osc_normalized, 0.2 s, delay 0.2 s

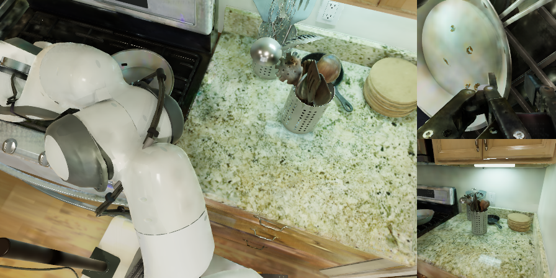R 411 554 95, 36 -34 -87, -65 58 -50, 38. Camera 43 -2 964, 39 16 -91, 39 -92 0

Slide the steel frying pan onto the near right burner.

[0.022, -0.018, -0.047, 0.000, 0.000, 0.000, 0.12]
